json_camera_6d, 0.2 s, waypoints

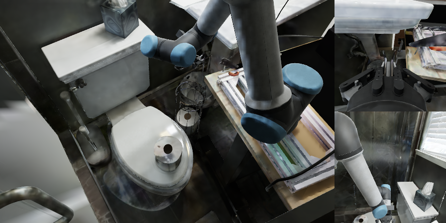R 133 -225 1053, 68 1 73, 50 72 -48, 24. Camera 1162, 0 -55 -84
{"arm": {"position": [0.133, -0.225, 1.053], "rotation": [0.533, -0.692, -0.486, 0.500, 0.721, -0.479], "gripper": 0.024}}

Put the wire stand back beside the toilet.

{"arm": {"position": [0.133, -0.216, 1.066], "rotation": [0.533, -0.693, -0.486, 0.500, 0.721, -0.480], "gripper": 0.000}}
